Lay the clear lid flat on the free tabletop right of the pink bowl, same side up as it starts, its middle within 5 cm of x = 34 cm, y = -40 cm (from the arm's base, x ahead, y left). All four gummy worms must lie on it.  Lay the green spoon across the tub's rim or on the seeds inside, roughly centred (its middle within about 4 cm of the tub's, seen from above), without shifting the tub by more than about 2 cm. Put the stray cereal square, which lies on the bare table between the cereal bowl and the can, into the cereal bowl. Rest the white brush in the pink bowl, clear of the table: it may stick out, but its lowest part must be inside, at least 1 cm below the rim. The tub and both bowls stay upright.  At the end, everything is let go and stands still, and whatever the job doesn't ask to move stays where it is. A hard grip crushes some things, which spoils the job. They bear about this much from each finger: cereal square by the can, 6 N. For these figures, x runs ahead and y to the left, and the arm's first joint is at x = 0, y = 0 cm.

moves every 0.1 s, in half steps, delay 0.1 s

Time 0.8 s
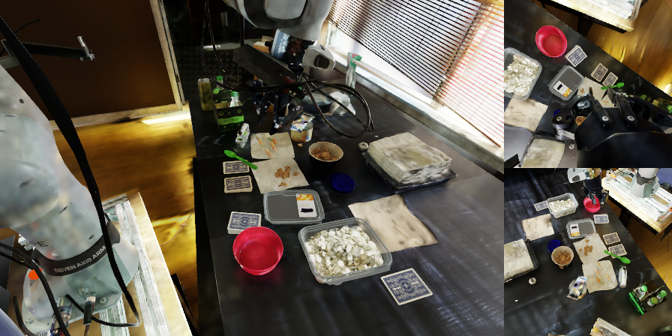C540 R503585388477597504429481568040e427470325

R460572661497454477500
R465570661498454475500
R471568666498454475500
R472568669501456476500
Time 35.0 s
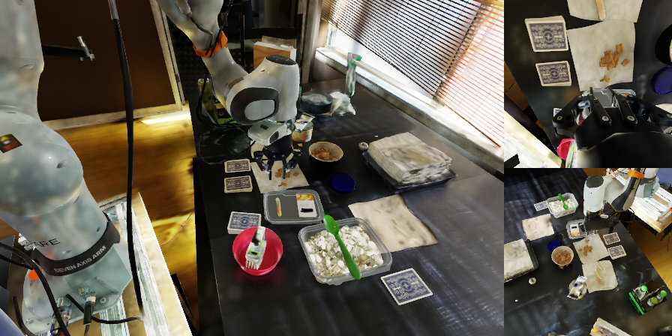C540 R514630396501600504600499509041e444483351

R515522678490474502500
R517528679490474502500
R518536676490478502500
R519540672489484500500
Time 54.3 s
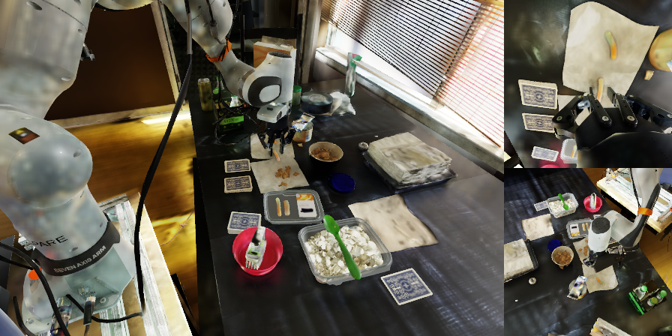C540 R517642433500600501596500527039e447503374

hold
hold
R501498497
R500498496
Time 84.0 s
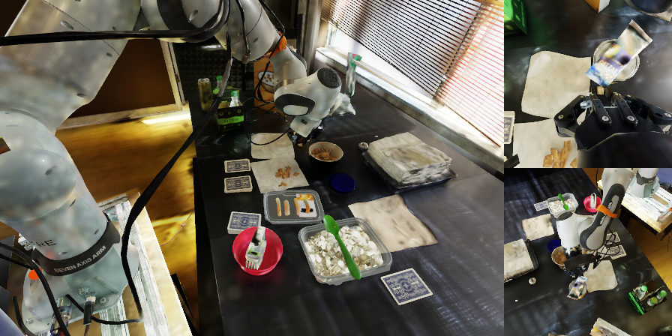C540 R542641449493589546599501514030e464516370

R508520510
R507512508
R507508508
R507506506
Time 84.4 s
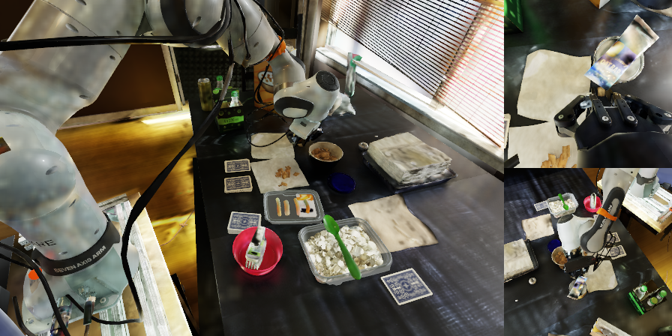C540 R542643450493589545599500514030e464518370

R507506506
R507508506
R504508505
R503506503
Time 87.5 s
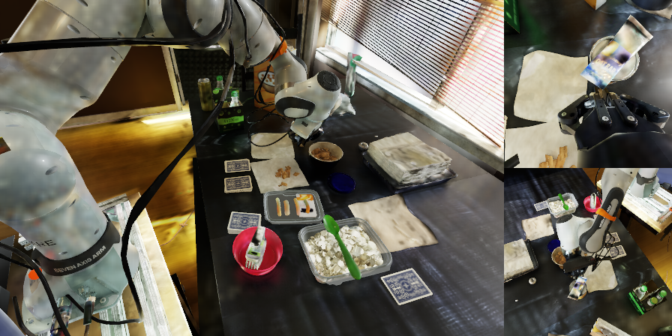C540 R544642449495589546599499513015e464517370

R502360410472460496500
R504364393454438493500
R516398375439422484500
R531434370434416475500
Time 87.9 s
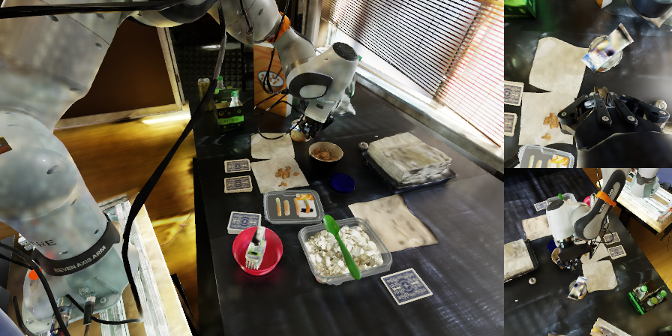C540 R549626437492594532595497532015e462508366

R539482385444426475500
R542518396457440479500
R529538428471462488500
R519548451482478494500
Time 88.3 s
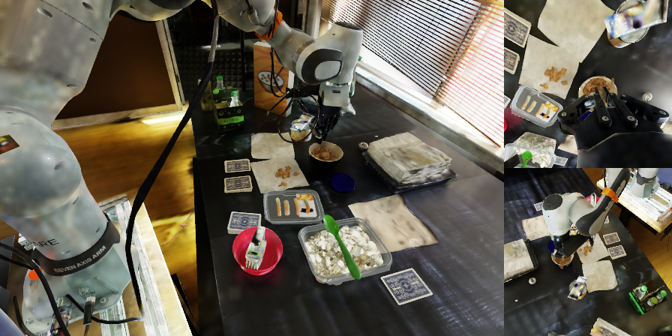C540 R555623420498600504577499564015e460507367

R511540474490486496500
R508528488494490496500
R508510493494492496500
R506496498497494497500
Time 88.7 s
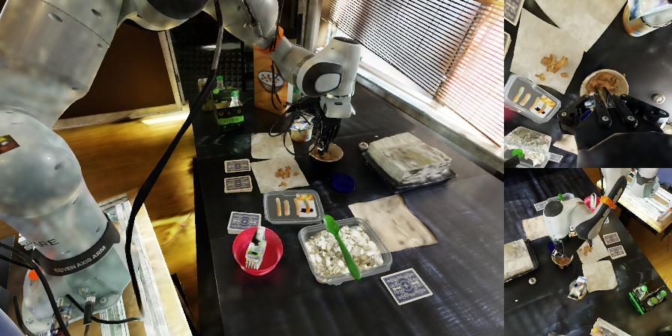C540 R556630417499600501575500566015e461510368

R506490498497494497500
R504488500497494497500
R504488498497494497500
R504488498497496497500
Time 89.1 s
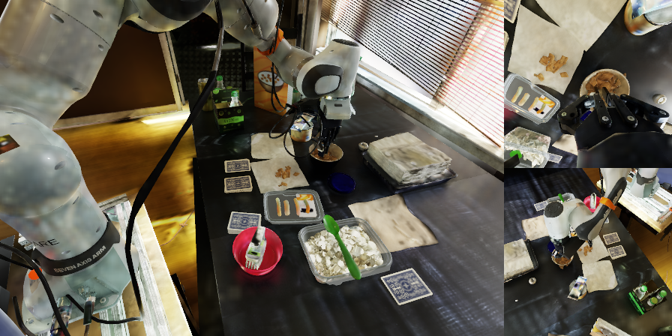C540 R556631417499600501574500567015e461510368

R504488498
R502488499
R502490499
R499492498
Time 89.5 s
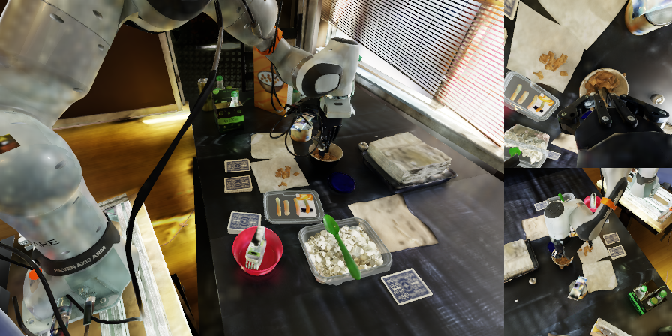C540 R557630417500600500573500568015e461510369

R497494499
R497496497
R497498497
R495498498
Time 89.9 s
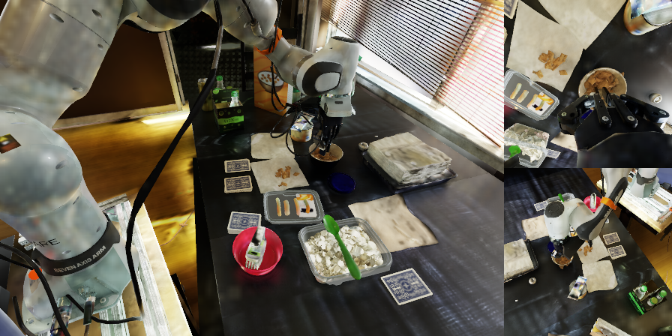C540 R557629417501600500573499568015e461510369

R495500498
R495500498
R495500498
R495500498
R495500498
R495500498
R497500499
hold
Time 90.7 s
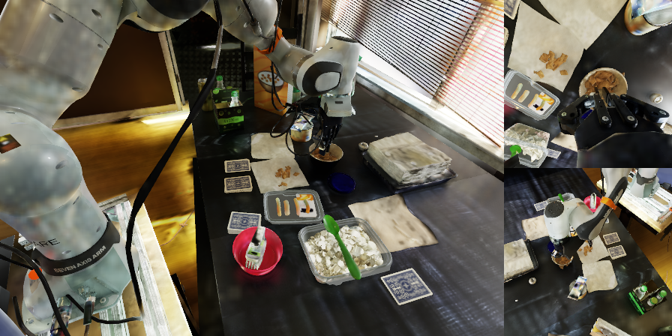C540 R557629417500600500573500568015e461510369

hold
R497498499500500500517
R499498498500500500517
R497476497500500500514
R493454494
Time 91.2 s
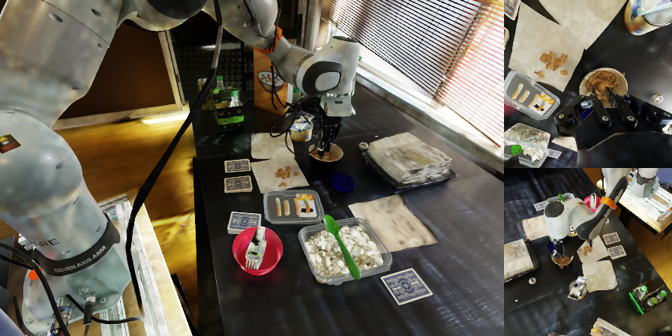C540 R556629417500600500573500568032e460508368

R463444461500486500500
R432442429500474500500
R397460395501442502500
R378474377503416501500
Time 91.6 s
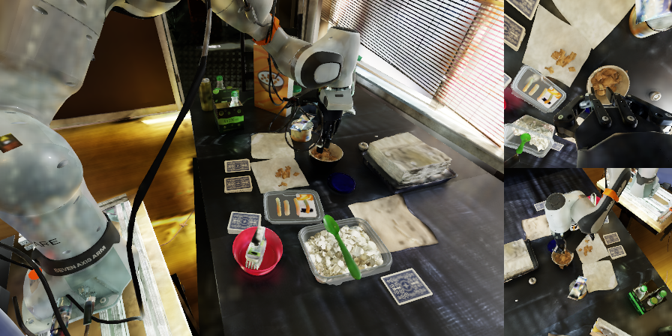C540 R551622410499600498566502575032e456500363

R368492368504396498500
R362500369506388498500
R384538396508400499500
R410570422510416498500
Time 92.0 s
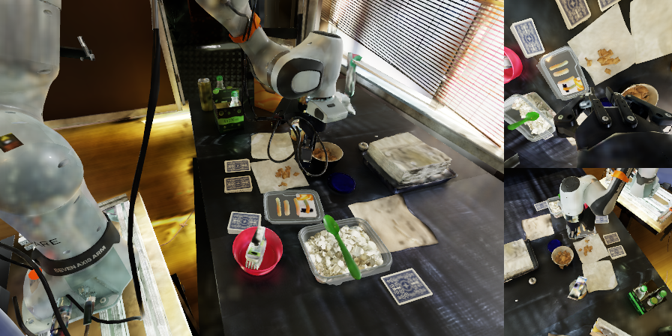C540 R535623392498600496527504596032e450488355

R454586456508444494500
R488590481506468493500
R511576500506484493500
R525564509506492493500
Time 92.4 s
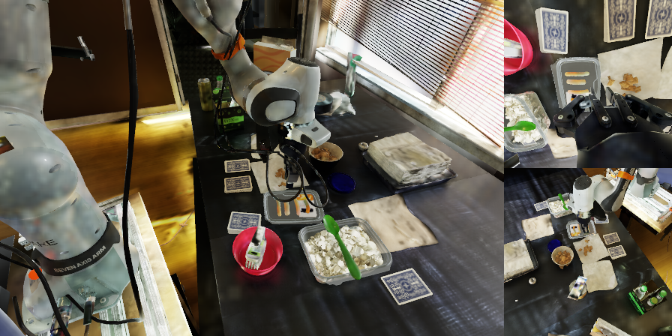C540 R522635383497600497499503600032e450486350

R532552510506496493500
R534544510506498493500
R535534512506500493500
R536528513507500495500
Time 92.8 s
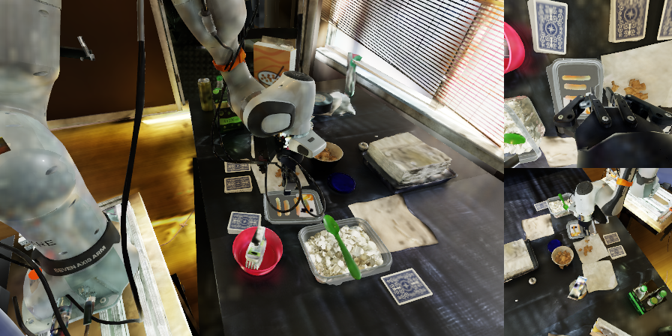C540 R521640383497600497498503600032e452488352

R536522513507498495500
R538516515507498495500
R540514514506498493500
R538512515504500494500
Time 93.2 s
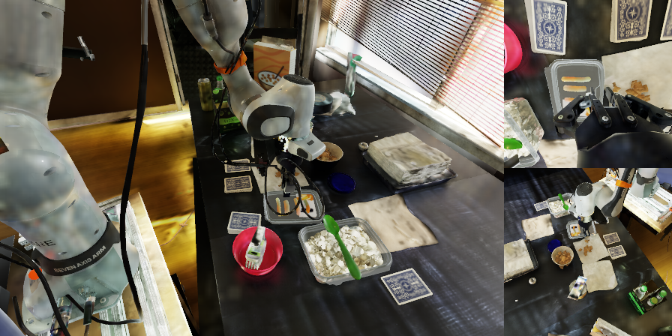C540 R521641383497600498498502600032e453489353

R538514515504500494500
R533514512
R523512508
R512508504
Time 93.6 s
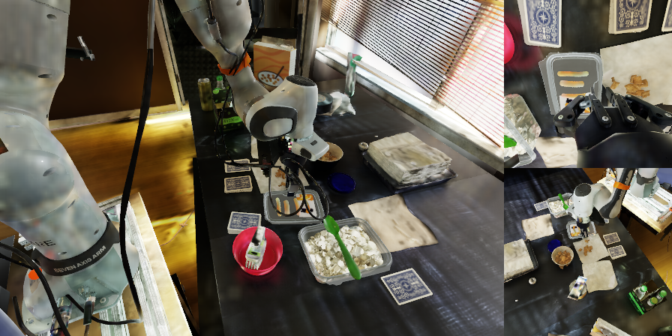C540 R525642384499600499498501600032e454491354

R503502501
hold
R496498500
R496498500
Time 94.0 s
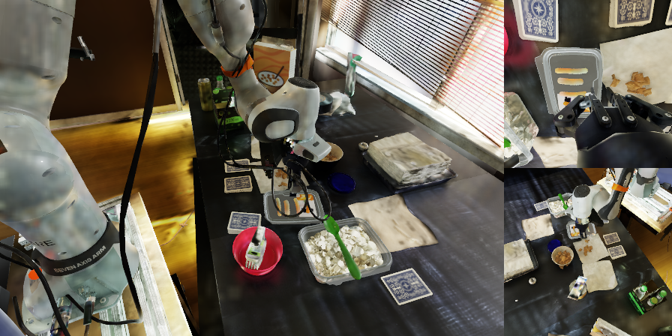C540 R526643385500600499497501600032e456492355

R497498499
R497498499
R497498499
R497498499
R497498499
R497498499
R497496499500500500491
R497494499500500500491
R497494499500500500471
R495494498500500500477
R495496498500500500481
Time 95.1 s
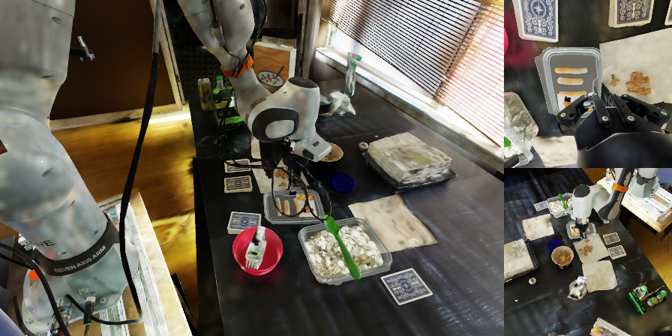C540 R527643385500600500497500600014e456492355

R495496498500500500491
R495496498500500500493
R495496498500500500493
R495496498500500500493
R495496498
R495496498
R495496498
R497496499
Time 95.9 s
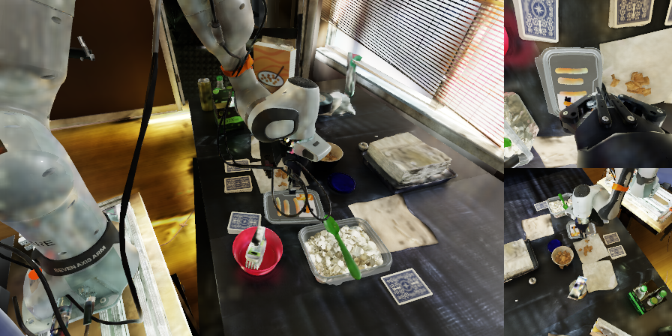C540 R526643385500600500498500600007e455492354

R498470501
R501444502
R501398502
R498360496
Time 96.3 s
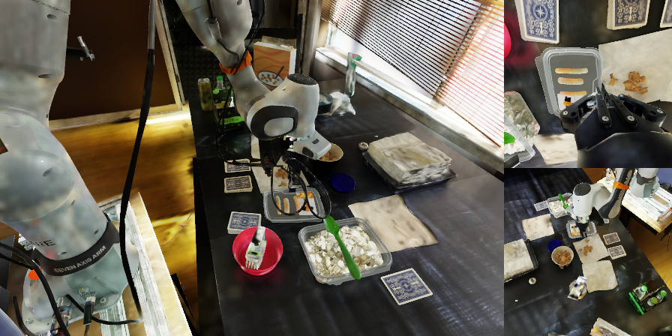C540 R527638386501600501497499600007e452488352

R494334490
R490322487
R490340448497500503493
R492362412497498503493
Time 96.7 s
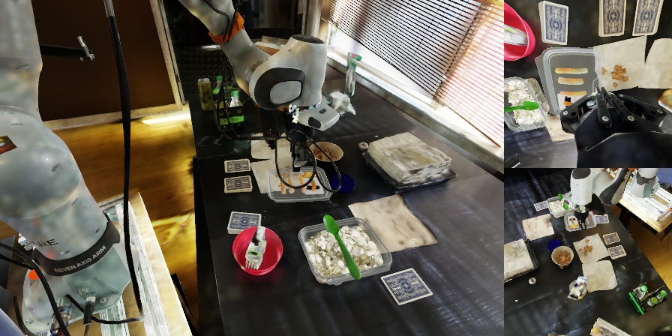C540 R528618386501600502496498600007e444480344

R496412368495496504493
R498452343494492502493
R501480329494486502493
R504492325494484502493
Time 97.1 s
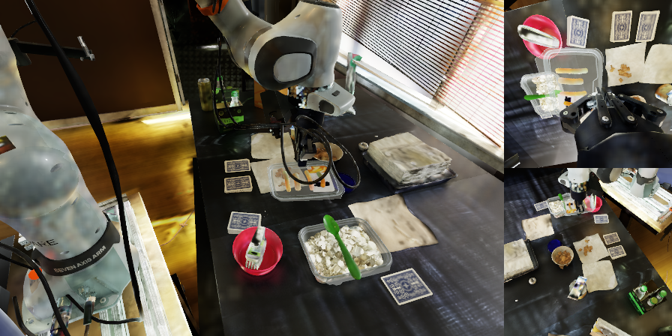C540 R528604369501600502494498600007e437473330

R507494328496482502493
R513490331497480499493
R515488332497480499493
R518488333497478497493
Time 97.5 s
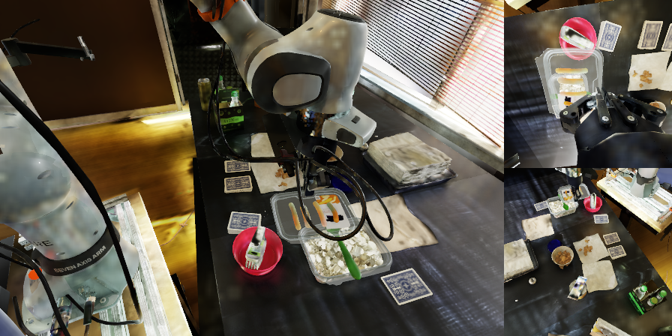C540 R528605344499600501486499599007e434471322

R520488332497480497493
R520488332497480497493
R522488331497480497493
R523488329497480497493
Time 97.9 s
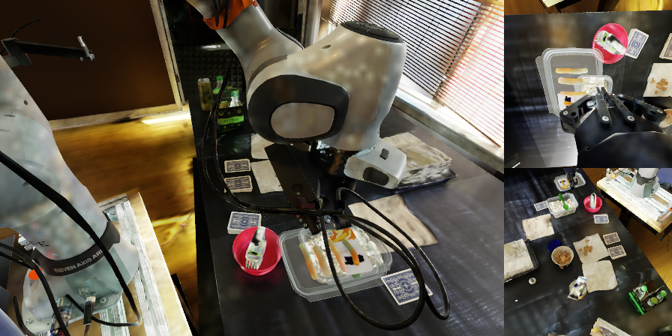C540 R529605317498600501475498597007e433471315

R524504332497484497493
R528518337497486497493
R533566374497490497493
R537608405493492499493
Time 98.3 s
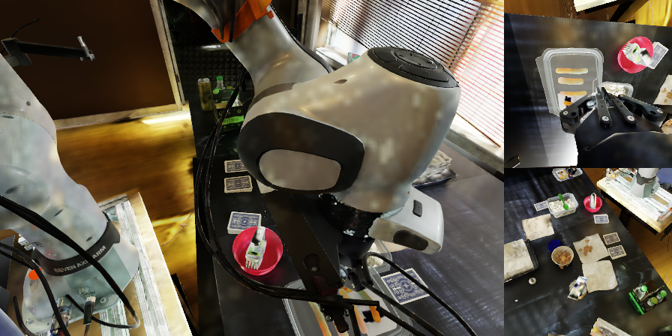C540 R528606297500600504469496595007e435471313

R536642440489496500493
R535660460486496503493
R535646470486496503493
R537626474490496502493
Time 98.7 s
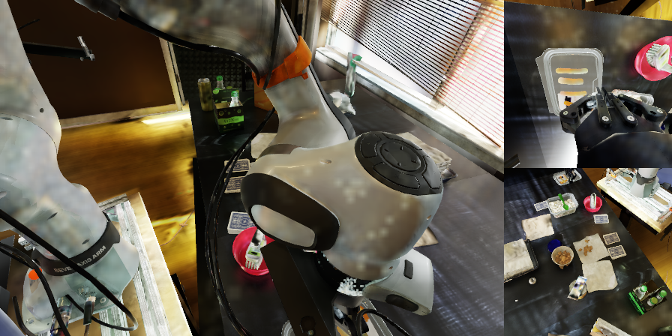C540 R528624291500600504468497595007e449477318

R538594476492498501493
R538570476
R538550478
R537540480
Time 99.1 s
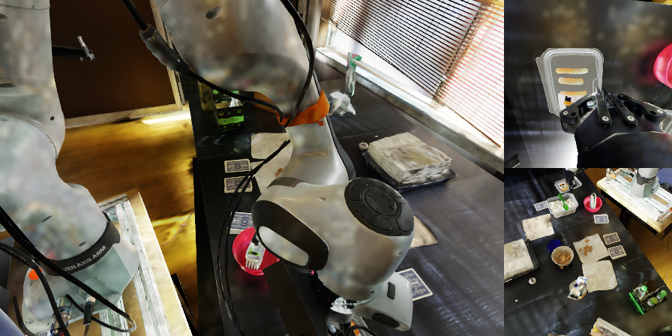C540 R528638290498600501467499594007e462485322

R534532484
R533528484
R531522485
R529516486
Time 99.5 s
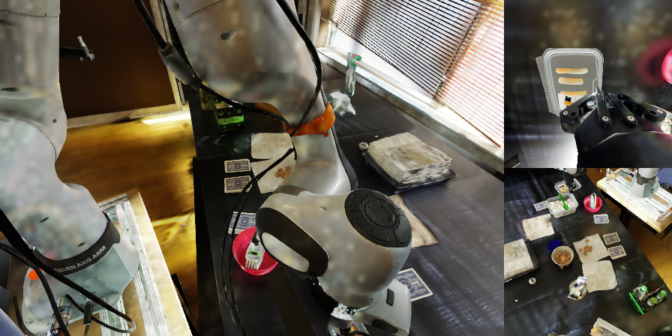C540 R529641289498600501467499594007e465487322

R529512486
R529510486
R529510486
R529510486
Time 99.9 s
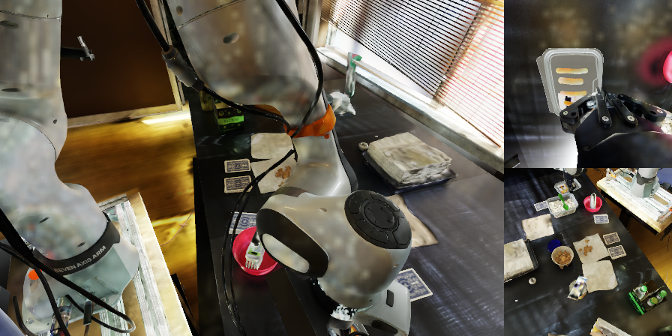C540 R529642289499600500467499594007e466488322

R525510488
R516510491
R509508496
R502504499
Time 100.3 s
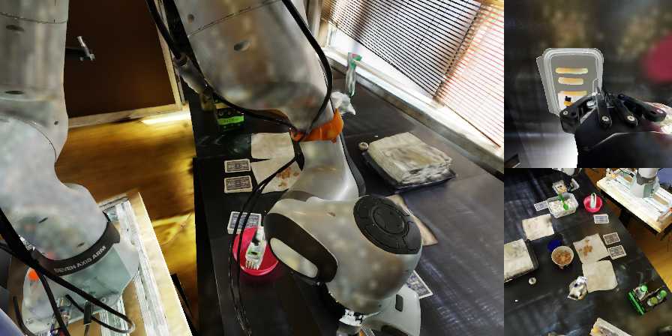C540 R533643287500600499467500594007e467489322

hold
R496502502
R494502502
R494502502
R494502502
R496500502
R496500502
R496500502
R496500502
R496500502502500499523
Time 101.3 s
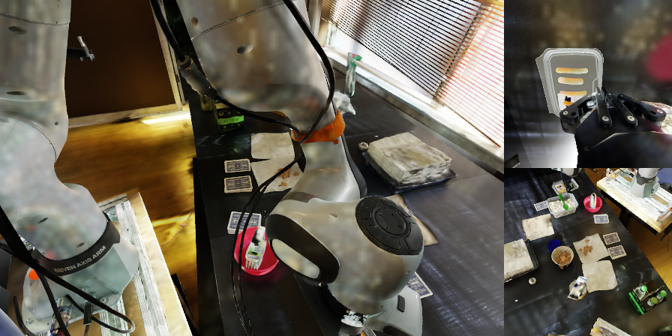C540 R533643287500600499467501594007e468490322

R496500502502500499523
R496500502500500500522
R498496501500500500512
R498496496
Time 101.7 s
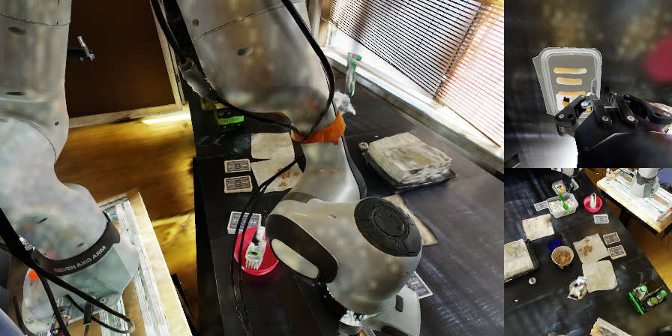C540 R533643288500600500466500594031e468490322

R498496496
R498496496
R498496496
R499496498
R499496498
R499496498
R499496498
R500464500
R498434501
R500384504
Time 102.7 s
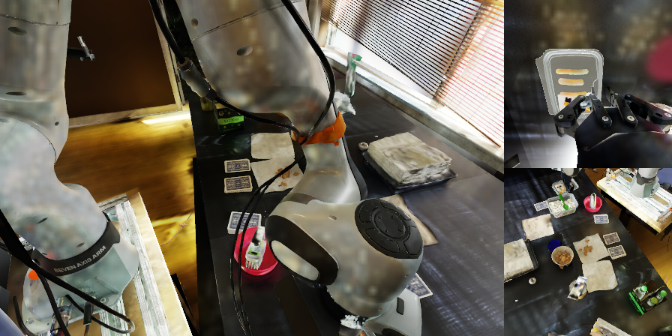C540 R533642286500600499466501594031e467489322

R495342515
R492342523
R485358528506504500500
R481408527506504500500
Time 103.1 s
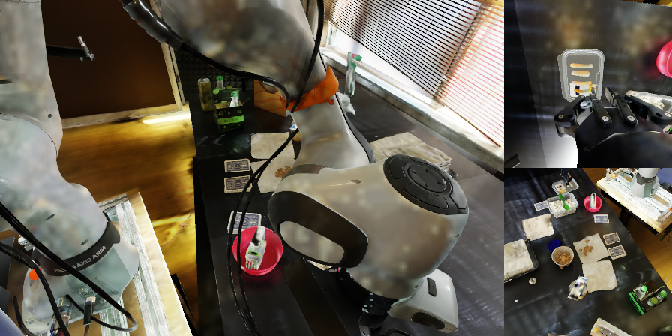C540 R535624285500600497465502594031e457481321

R481450523
R483480518
R488492513
R494494511
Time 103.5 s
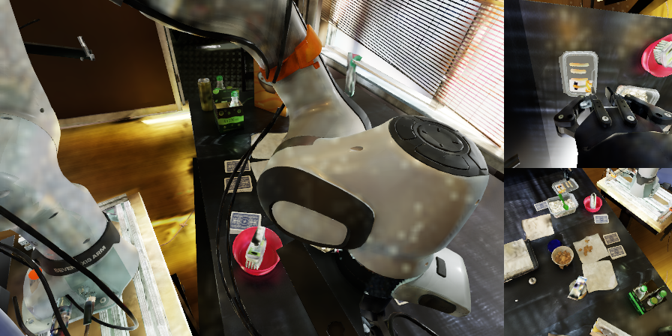C540 R533616286501600500466500594031e448476318

R499492509
R500490506
R501492502
R502494499
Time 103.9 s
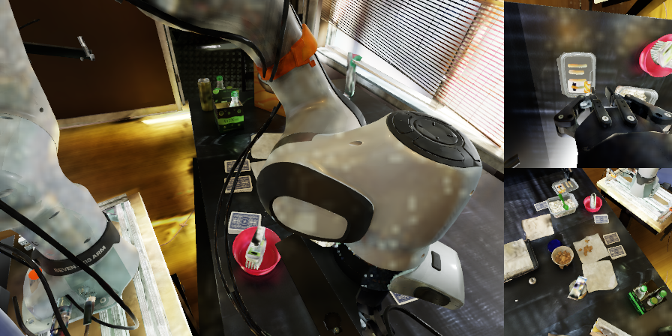C540 R533616288500600499467501594031e447476318

hold
hold
hold
hold
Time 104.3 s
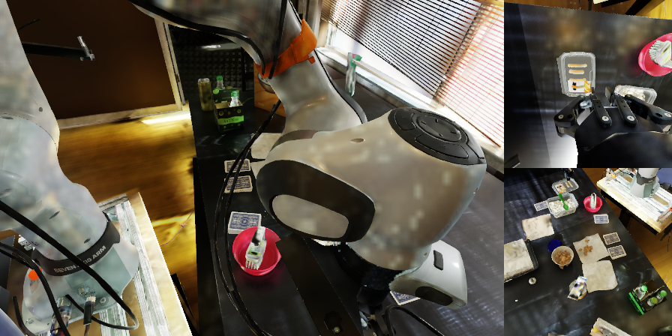C540 R533615288500600500467500594031e447475318

hold
hold
hold
hold
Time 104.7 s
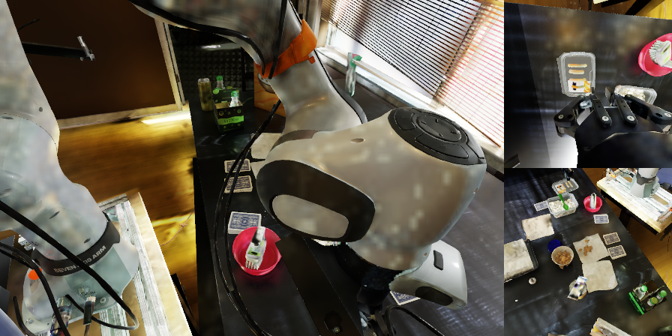C540 R533615288500600500467500594031e447475318

hold
hold
hold
hold
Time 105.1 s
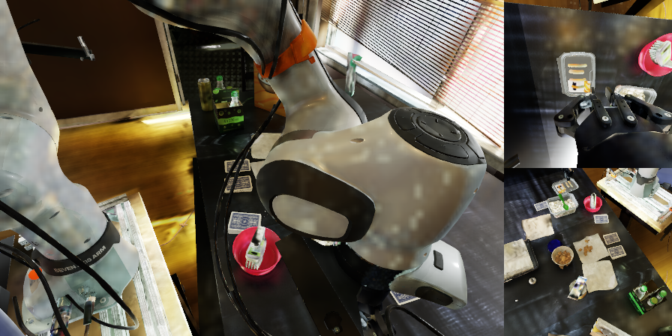C540 R533615288500600500467500594031e447475318

hold
hold
hold
hold
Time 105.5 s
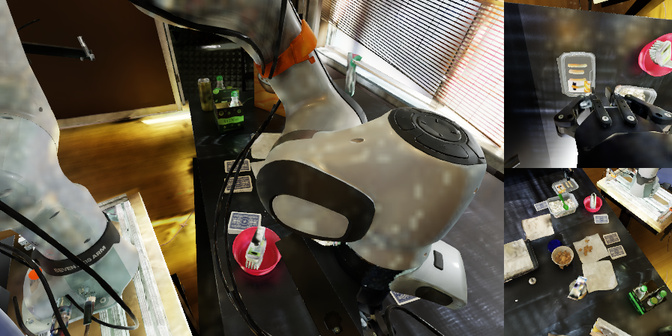C540 R533615288500600500467500594031e447475318

done
